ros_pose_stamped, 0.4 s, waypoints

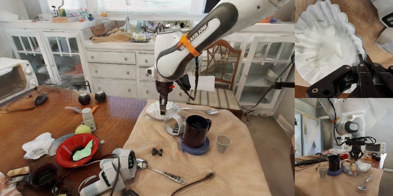R 646 -27 68, 1 0 -100, -40 92 0, 6. Camera 384 532 507, 45 -73 -51, -85 -52 -1
pose: {position: {x: 0.6461, y: -0.0275, z: 0.0677}, orientation: {x: -0.206, y: 0.979, z: 0.000, w: 0.003}}
gripper: {position: 0.0057}

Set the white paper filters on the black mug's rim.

pose: {position: {x: 0.6331, y: -0.0224, z: 0.1655}, orientation: {x: -0.203, y: 0.979, z: 0.005, w: -0.001}}
gripper: {position: 0.0004}
